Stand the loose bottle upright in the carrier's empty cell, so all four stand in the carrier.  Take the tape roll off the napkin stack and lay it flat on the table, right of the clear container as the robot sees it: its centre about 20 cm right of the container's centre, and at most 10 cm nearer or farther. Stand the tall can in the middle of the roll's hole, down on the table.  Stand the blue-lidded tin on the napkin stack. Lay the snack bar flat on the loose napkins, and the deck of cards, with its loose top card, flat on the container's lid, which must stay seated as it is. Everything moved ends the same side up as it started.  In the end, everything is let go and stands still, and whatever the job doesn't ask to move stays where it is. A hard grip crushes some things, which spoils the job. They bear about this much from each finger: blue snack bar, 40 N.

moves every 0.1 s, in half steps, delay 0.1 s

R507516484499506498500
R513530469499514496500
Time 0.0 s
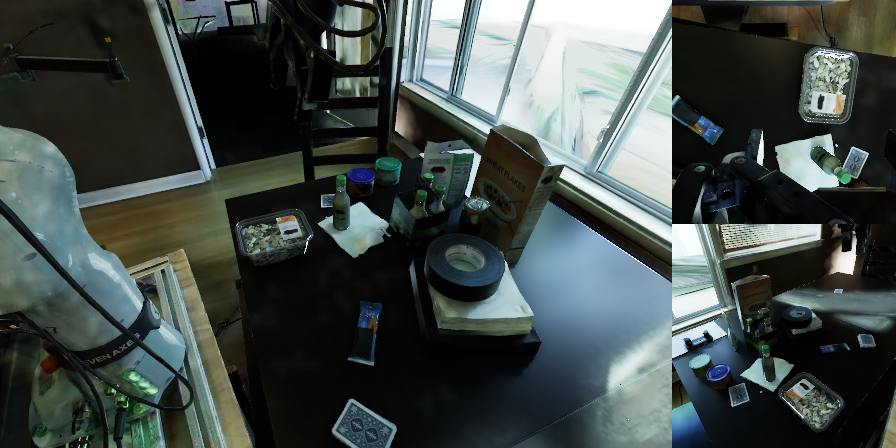C541 R486547368474596512455477586088e399473302

R522548448498522494500
R529560432496530491500
R528564424496532491500
R527564422496532489500
R525564423496532489500
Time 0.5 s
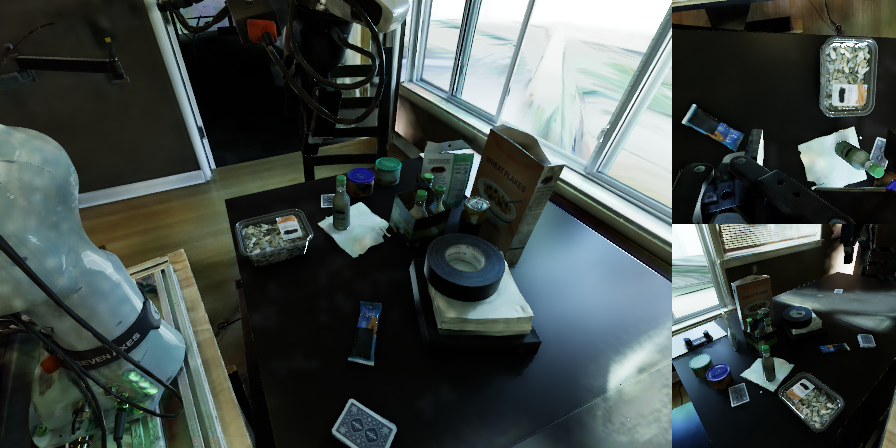C541 R490556359476596514467479592088e398474302

R525564423494532490500
R518544443496524491500
R518546443496524491500
R522548442494526491500
R526558431494530490500
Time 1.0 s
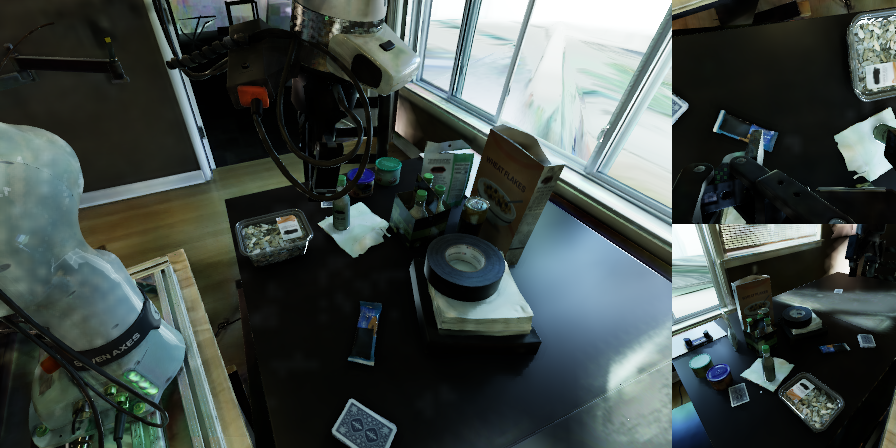C541 R494567348481597515482482597088e395474302

R519544445494524491500
R520550442494524491500
R523554439494526491500
R526564431493528492500
R521550444493522494500
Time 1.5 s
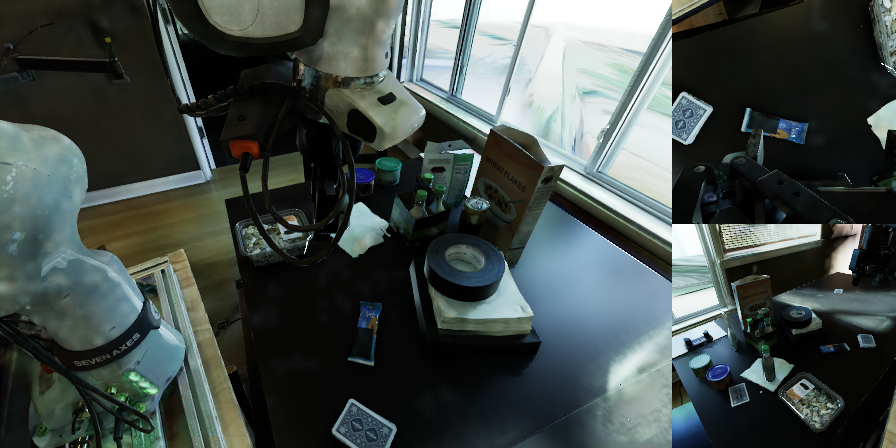C541 R497576339487598515496484599088e395474304

R523554444494522496500
R526558442493524494500
R530568434491526495500
R522554446492520497500
R521558444492520497500
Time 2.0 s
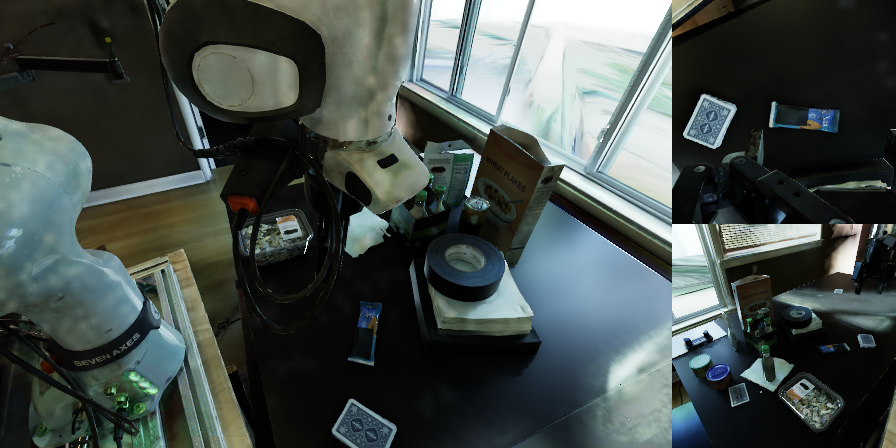C541 R501587330491599514510487599088e398473306

R526560442491522495500
R529570432490526496500
R522556446492520497500
R520560447490518497500
R523564444490520497500
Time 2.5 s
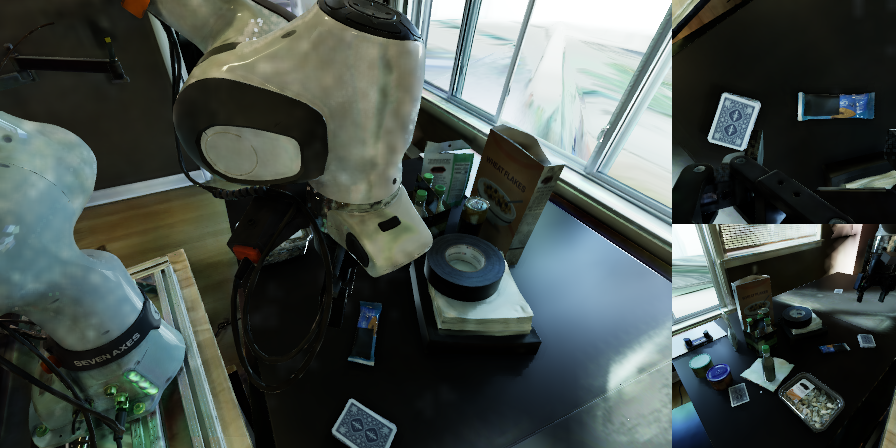C541 R504597321494599512522489597088e406471309

R525574438490522496500
R520560447492518497500
R518564448490518497500
R522568446490518497500
R524578441488520496500
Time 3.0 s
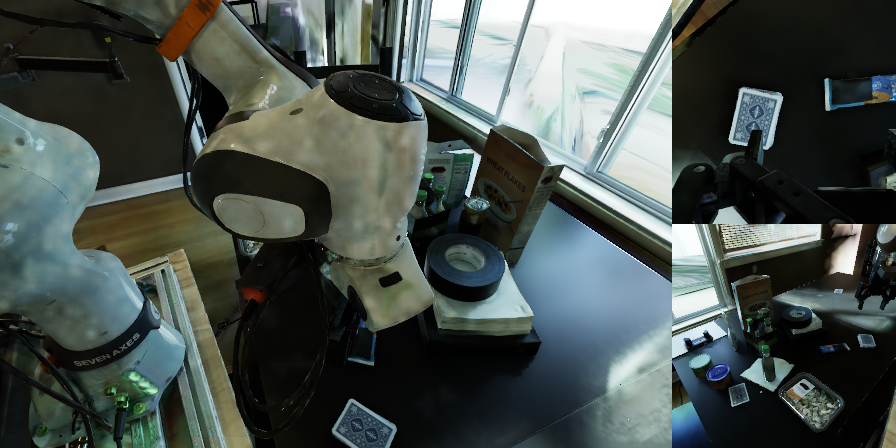C541 R507608314497600509533492594088e417470311

R517562452490516497500
R516568453491516499500
R518574454490516497500
R523582450490518497500
R520564460491514499500
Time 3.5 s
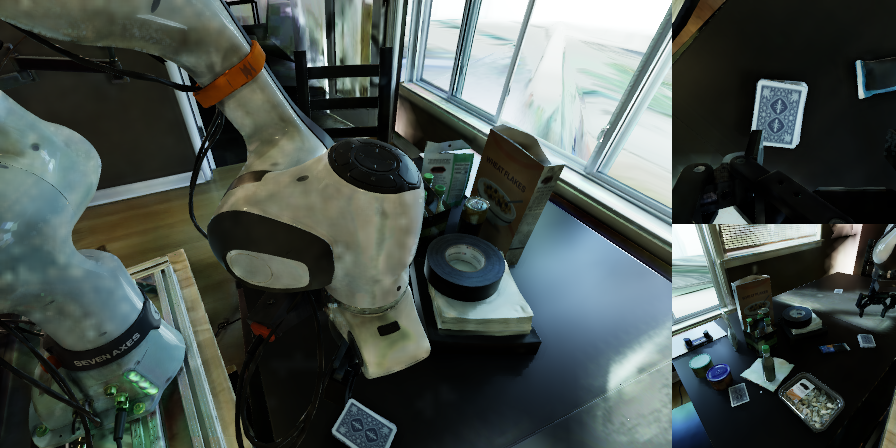C541 R509620306499600504541497591088e431471312

R520572460493514499500
R526576462495514498500
R524578462497512497500
R523584465497508499500
R520582470
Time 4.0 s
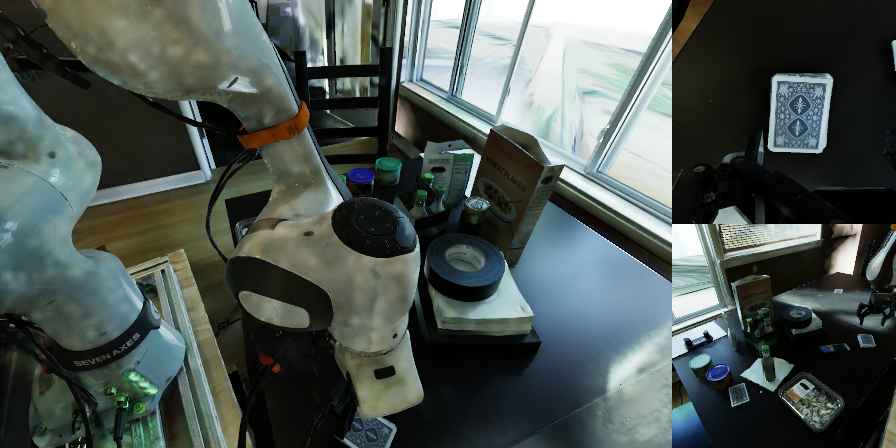C541 R511633301500600501549499587088e447475315

R520576475497504499500
R519566477
R519552482
R517542484
R517532489
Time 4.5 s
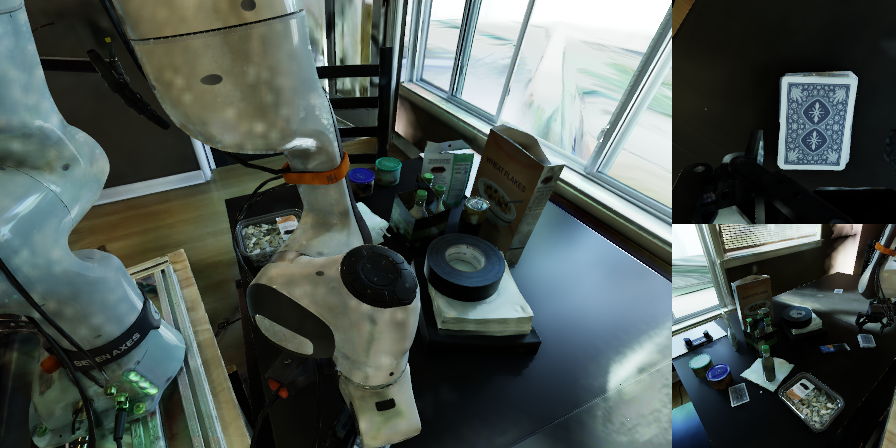C541 R512645298499600500551501586088e462482315

R515528490
R514524492
R512522491
R512522491
R512522491
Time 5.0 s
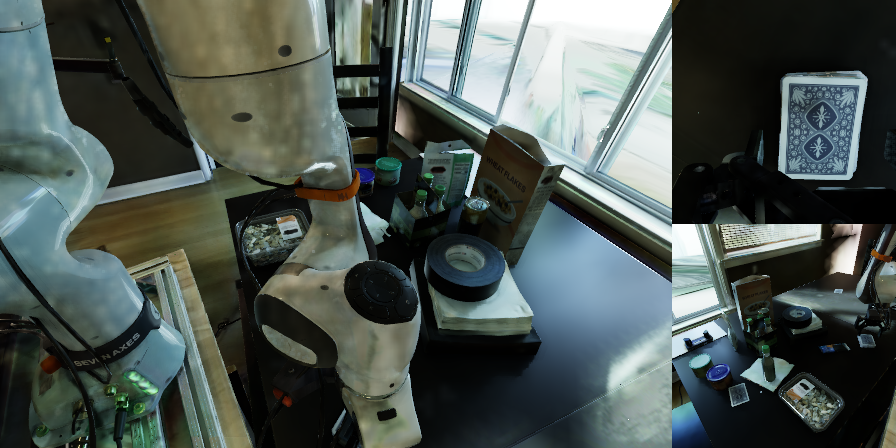C541 R512650298499600500551501586088e467485314

R512516491
R512510493
R512506493
R510502494
R510500494
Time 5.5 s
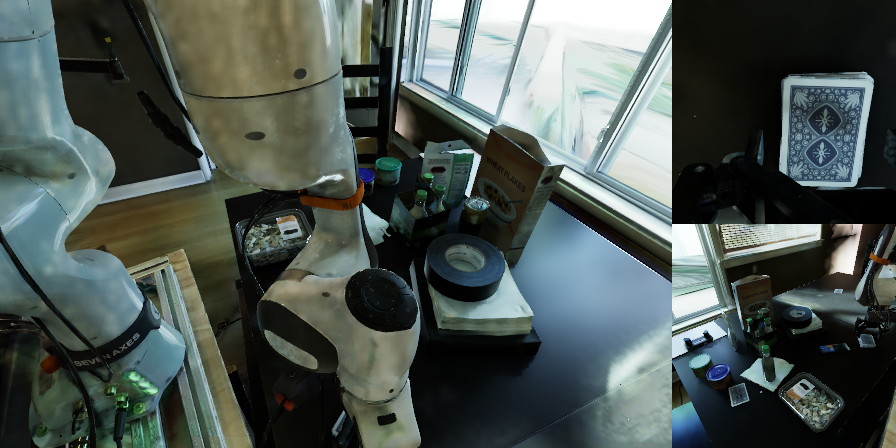C541 R512652297499600500551501586088e469487313

R510500494
R509500494
R505502496
hold
hold
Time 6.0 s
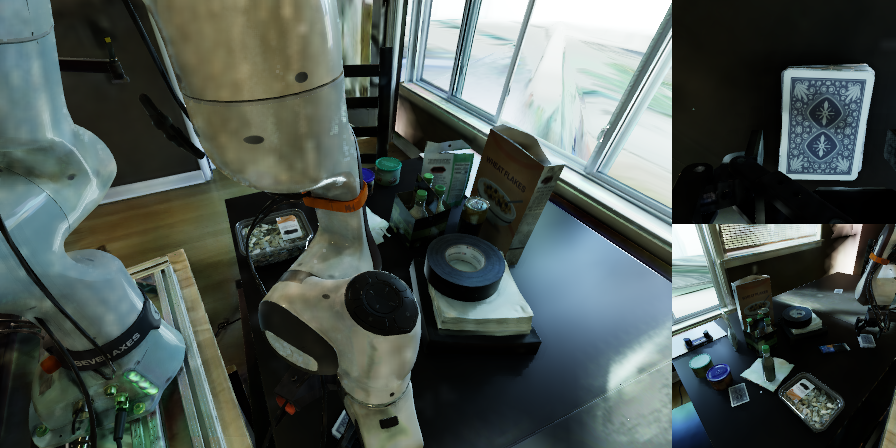C541 R514652297500600500551500586088e470487312

hold
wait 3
R499508503
R498518505
R498526505
R497532503
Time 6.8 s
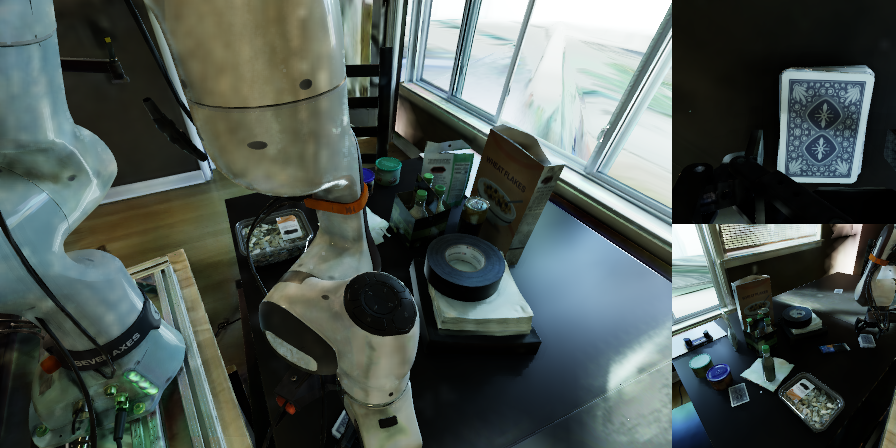C541 R514653297500600500551500586088e471488312

R499526498
R501518497
R503508497
hold
R502500499500500500460
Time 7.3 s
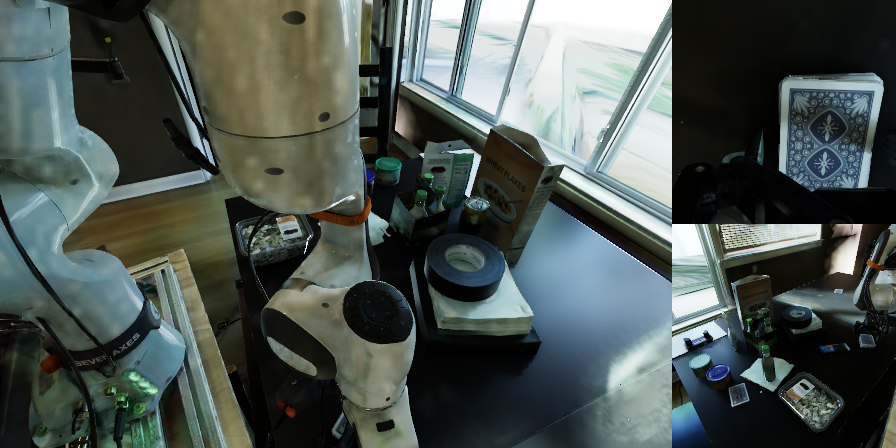C541 R513657297500600500551500586088e474491311

R500498500500500500460
R498498501501500502460
R498498501501500502460
R498484501501500502460
R498468501501500502460
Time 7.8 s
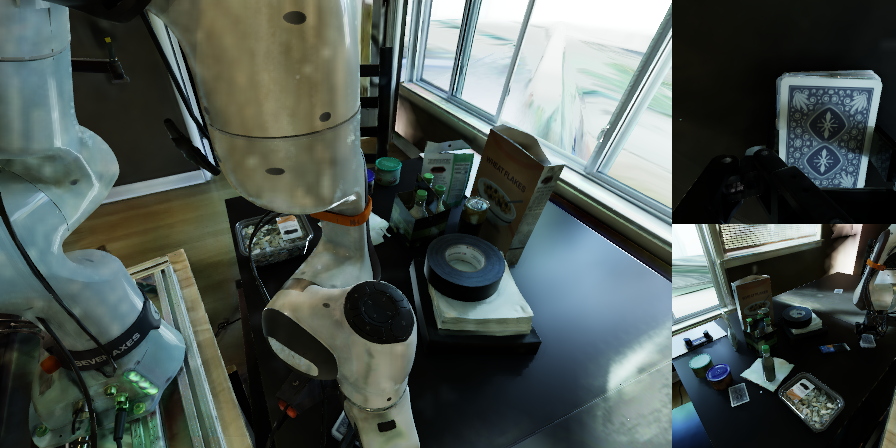C541 R514657297500600500551500586066e474491311

R498454501501500502460
R496440501
R494446507
R491456510
R485470510
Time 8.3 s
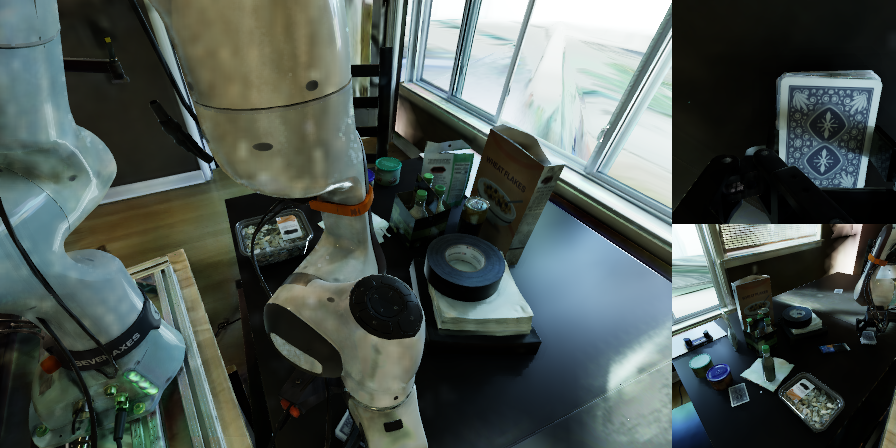C541 R515653296501600500551500586066e471488312

R482480509
R483484507
R483484507
R490484506
R494486507
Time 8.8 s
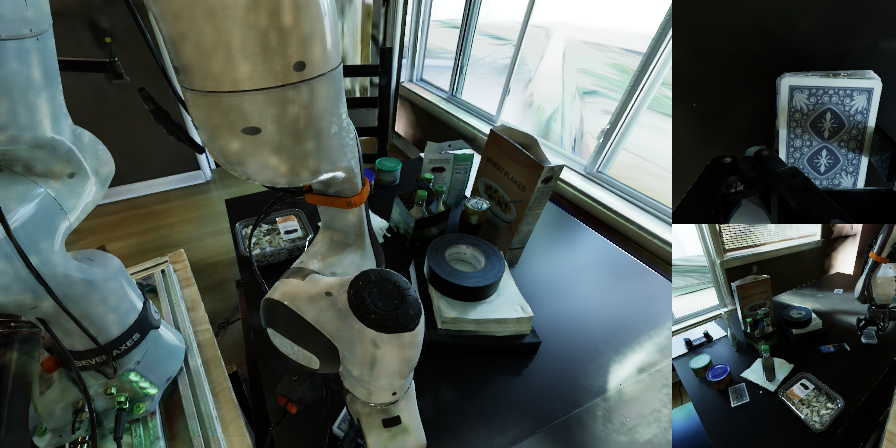C541 R514651297500600500551500586066e469486313

R498490505
R499496503
hold
R501504497
R501504497
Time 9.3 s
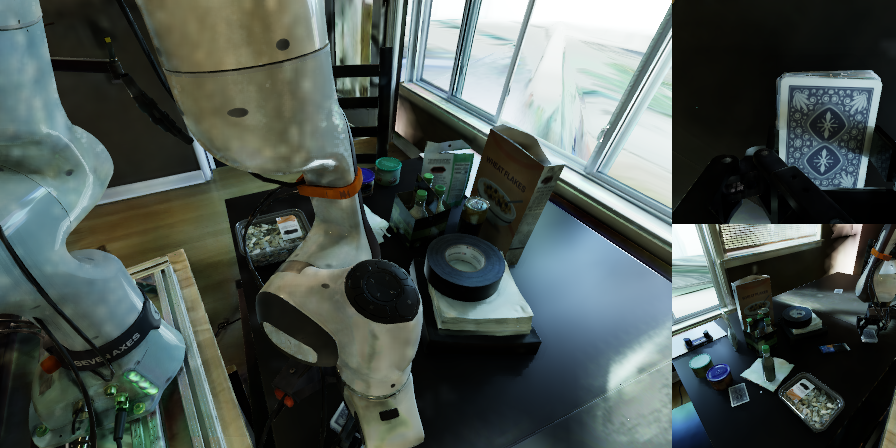C541 R513649298500600500551500586066e466484314

R501504497
R501504497
R502504499
R502504499
R502504499
R502504499
R491500521500496500490
R481496544500492500490
R469490568500488500490
R462484588499486498490
R459476596499484496490
R468474571500488494490
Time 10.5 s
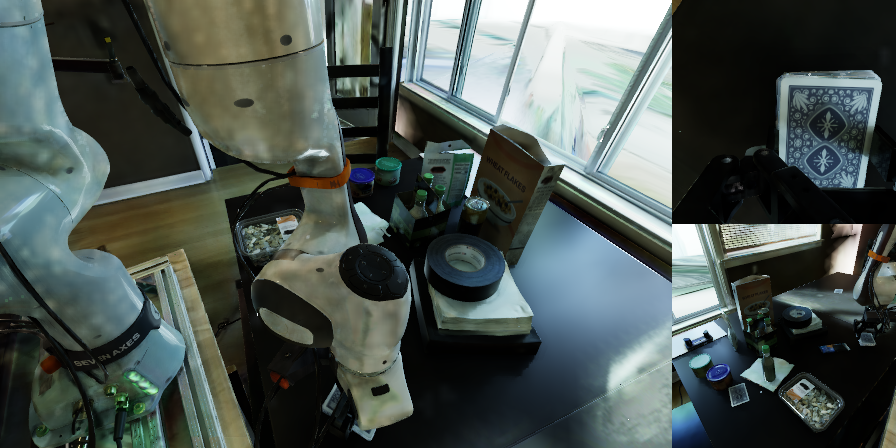C541 R509649306497600501546501589066e465484317

R469472568500486494490
R469470568500482494490
R467468578500480494490
R473472567500484494490
R472472571499480492490
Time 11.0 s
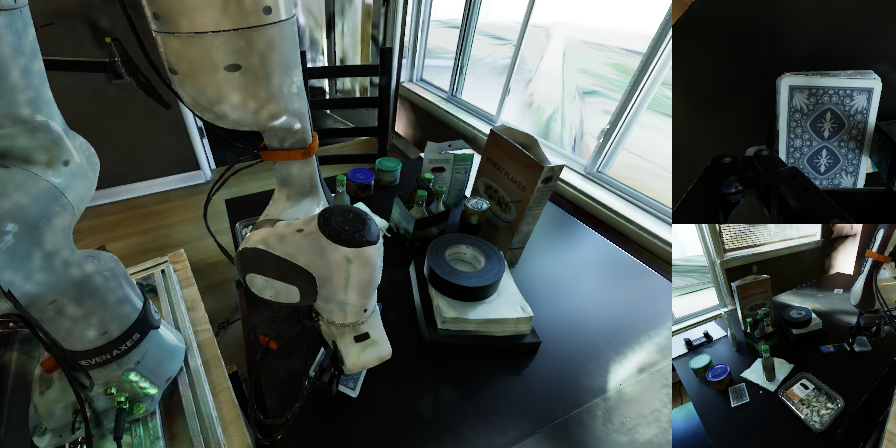C541 R503647320497600501536501593066e460481324

R473472573499478492490
R470472581500474494490
R477474565500480494490
R477474567500478494490
R476474570500476496490
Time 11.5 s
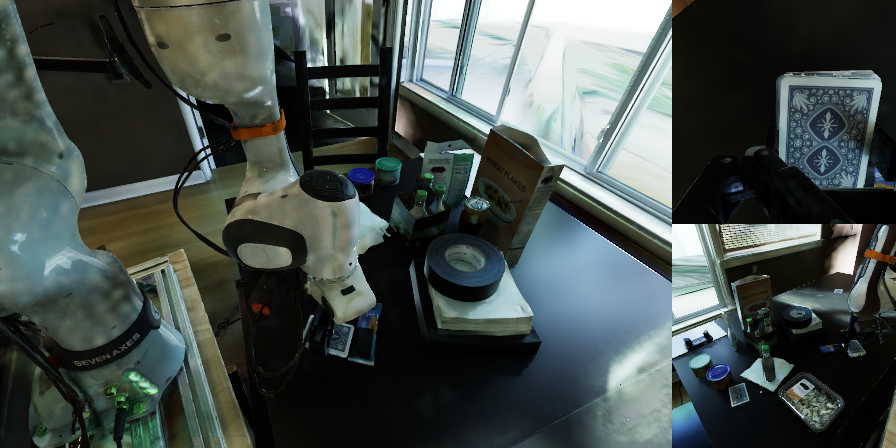C541 R498644335497600500523501597066e454478329

R474472579500474496490
R477476565501480497490
R470476570501480497490
R466476572502478499490
R463474579502474499490
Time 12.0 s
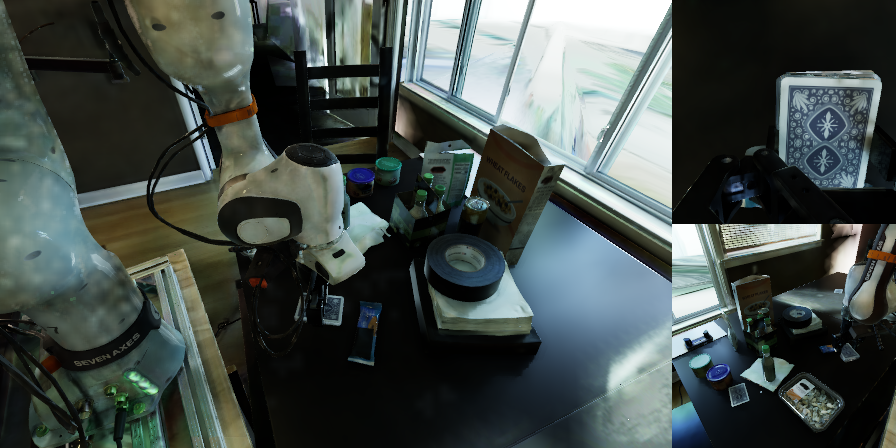C541 R494642348499600499508501600066e448477334

R468476565502480499490
R463476564502480499490
R460476566502478499490
R452476573502476499490
R459478559502480499490
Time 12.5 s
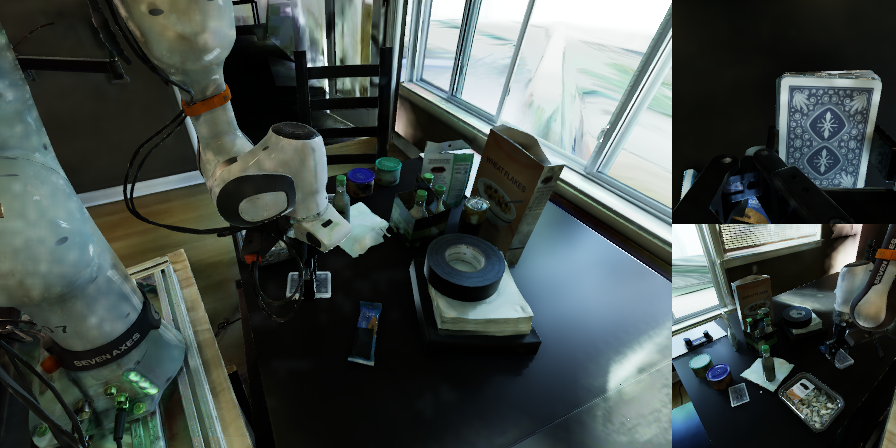C541 R487639362500600499492501600066e443475336

R456478563502480499490
R451476567503480501490
R444476576503476501490
R454478563502482499490
R458478568502482499490
